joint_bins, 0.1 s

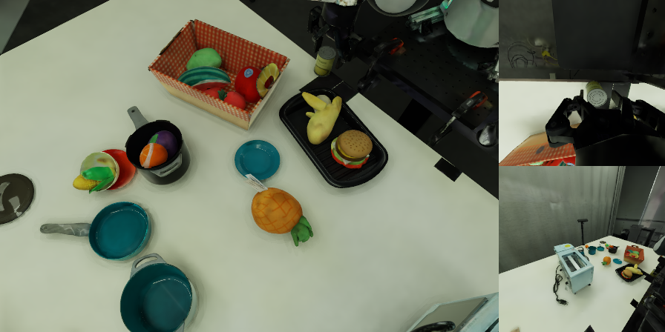R joints -44 26 12 -162 33 189 -65, 247 -201 49, 0 0 -100, 1 100 0, 69. Camera 791 121 650, -30 -34 -89, -74 67 0

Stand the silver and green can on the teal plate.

131 128 127 128 129 128 128 82
